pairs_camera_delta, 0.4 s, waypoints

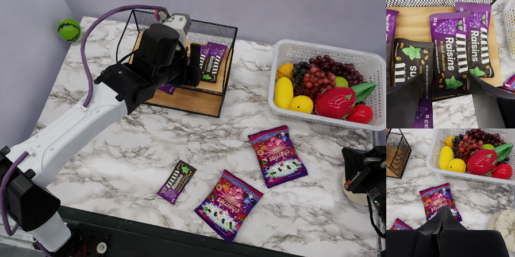R 308 44 485, 2 -73 68, 100 2 -1, 0. L -16 -161 667, 41 -47 78, 91 24 -33, 67. Camera 779, -1 -33 -94

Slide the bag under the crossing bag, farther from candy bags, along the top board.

R: position x=+0 y=+0 z=+0 | L: position x=-3 y=+4 z=+15 rotation rx=-1.6 ry=+0.8 rz=+0.1 grip=-1
